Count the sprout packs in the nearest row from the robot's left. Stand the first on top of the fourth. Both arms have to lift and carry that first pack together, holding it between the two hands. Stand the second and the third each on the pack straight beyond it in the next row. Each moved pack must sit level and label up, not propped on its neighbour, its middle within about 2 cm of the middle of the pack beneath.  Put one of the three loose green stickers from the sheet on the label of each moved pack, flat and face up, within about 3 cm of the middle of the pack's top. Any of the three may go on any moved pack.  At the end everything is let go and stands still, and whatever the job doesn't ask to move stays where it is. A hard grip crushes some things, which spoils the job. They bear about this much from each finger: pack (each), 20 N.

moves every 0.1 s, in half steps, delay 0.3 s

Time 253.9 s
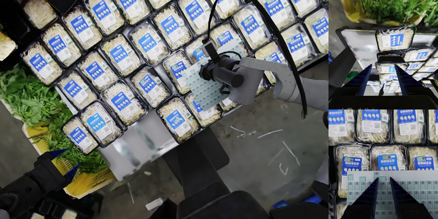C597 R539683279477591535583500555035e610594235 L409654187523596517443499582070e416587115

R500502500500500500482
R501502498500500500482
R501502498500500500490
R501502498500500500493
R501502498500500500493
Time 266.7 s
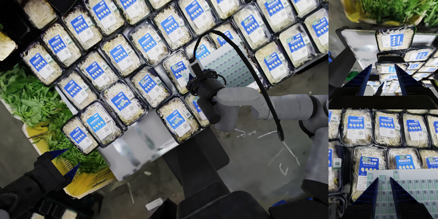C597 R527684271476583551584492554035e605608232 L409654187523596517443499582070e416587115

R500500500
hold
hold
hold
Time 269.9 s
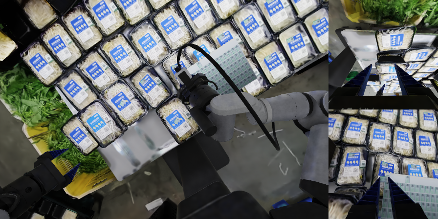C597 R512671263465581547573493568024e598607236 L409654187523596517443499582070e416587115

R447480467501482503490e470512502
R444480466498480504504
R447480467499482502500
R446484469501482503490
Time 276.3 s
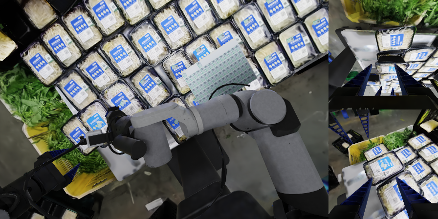C597 R444649217434574489483499598069e551601236 L409654187523596517443499582070e416587115

done
